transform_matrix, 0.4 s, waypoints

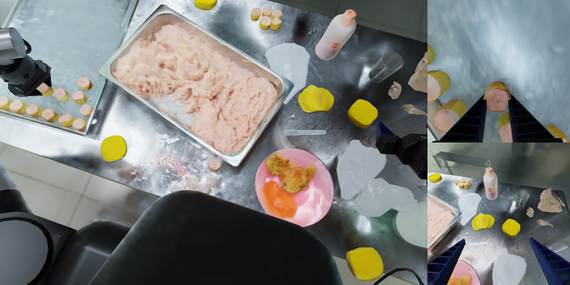R 444 -327 276, 80 20 -57, 24 -97 0, 103. L 355 646 24, 9 24 -97, 94 -35 1, 32. Camera 133 -2 807, 27 9 -96, 31 -95 0
right matrix: 0.552 0.244 0.798 0.444 0.135 -0.970 0.203 -0.327 0.823 -0.004 -0.568 0.276; gripper: 0.103
left matrix: 0.332 0.939 0.093 0.355 0.908 -0.345 0.237 0.646 0.254 0.005 -0.967 0.024; gripper: 0.032

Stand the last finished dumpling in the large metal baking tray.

left matrix: 0.335 0.938 0.093 0.355 0.906 -0.348 0.240 0.647 0.257 0.004 -0.966 0.022; gripper: 0.052
